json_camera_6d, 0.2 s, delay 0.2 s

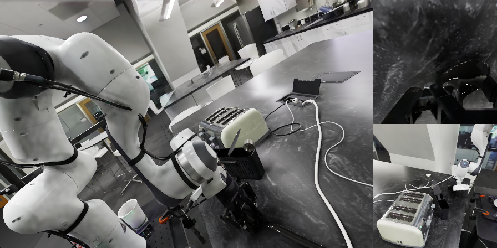R 203 293 544, 65 76 3, 63 -56 54, 54. Camera 512, -48 -82 -30
{"arm": {"position": [0.203, 0.293, 0.544], "rotation": [-0.424, 0.333, 0.842, 0.627, -0.563, 0.538], "gripper": 0.054}}

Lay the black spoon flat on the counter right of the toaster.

{"arm": {"position": [0.198, 0.288, 0.543], "rotation": [-0.423, 0.336, 0.842, 0.627, -0.562, 0.539], "gripper": 0.080}}
